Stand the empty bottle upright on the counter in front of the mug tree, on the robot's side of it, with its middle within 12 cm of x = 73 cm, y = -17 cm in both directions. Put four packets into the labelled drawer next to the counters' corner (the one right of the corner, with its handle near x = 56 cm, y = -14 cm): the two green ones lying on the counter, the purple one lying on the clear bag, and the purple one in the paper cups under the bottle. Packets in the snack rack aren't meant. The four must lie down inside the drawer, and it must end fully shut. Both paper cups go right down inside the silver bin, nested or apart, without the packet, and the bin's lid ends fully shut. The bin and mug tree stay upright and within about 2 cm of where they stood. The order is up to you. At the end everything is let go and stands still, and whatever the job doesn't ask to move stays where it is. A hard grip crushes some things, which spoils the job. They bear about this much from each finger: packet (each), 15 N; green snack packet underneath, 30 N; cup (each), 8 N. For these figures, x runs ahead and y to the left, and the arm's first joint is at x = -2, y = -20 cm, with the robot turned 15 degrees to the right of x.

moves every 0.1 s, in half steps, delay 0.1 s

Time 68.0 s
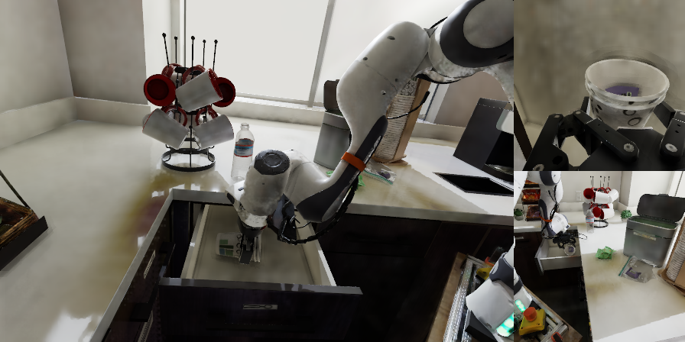C524 R504628389491594534499534406089e591484370

R484502508508502504500
R485502510508502504500
R488504508505502504500
R493504505
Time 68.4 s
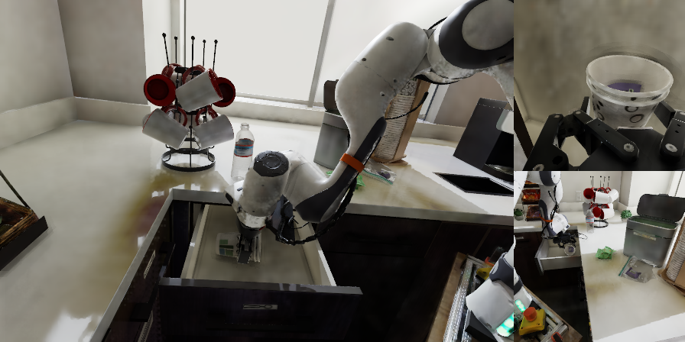C524 R502628389490593536498536407089e590484370

R497504502
hold
hold
hold
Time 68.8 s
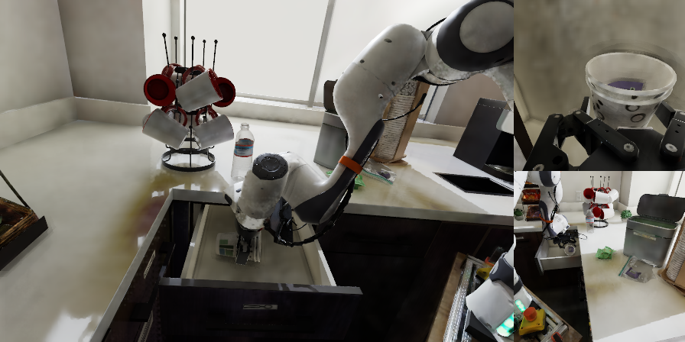C524 R502629390489592537498537407089e589485369

hold
hold
R502498499500500500486
R502498499500500500486
R502498499500500500489
